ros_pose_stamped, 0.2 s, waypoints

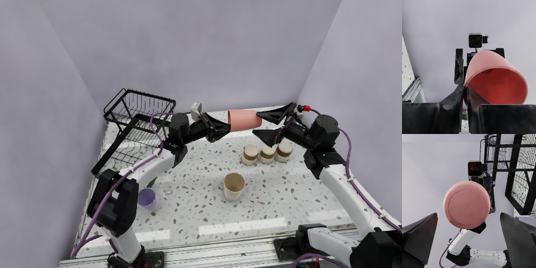R 331 -166 363, 74 68 -2, 0 -3 -100, 87. L 356 -75 326, 35 -94 1, 0 1 100, 5. Camera -108 56 873, 63 -3 -78, -9 -100 -3
right_pose: {position: {x: 0.3310, y: -0.1663, z: 0.3631}, orientation: {x: -0.656, y: 0.280, z: -0.288, w: 0.639}}
right_gripper: {position: 0.0873}
left_pose: {position: {x: 0.3557, y: -0.0752, z: 0.3256}, orientation: {x: 0.692, y: 0.124, z: 0.124, w: 0.700}}
left_gripper: {position: 0.0049}

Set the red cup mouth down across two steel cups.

right_pose: {position: {x: 0.3409, y: -0.1603, z: 0.3651}, orientation: {x: -0.654, y: 0.282, z: -0.293, w: 0.638}}
right_gripper: {position: 0.0884}
left_gripper: {position: 0.0000}
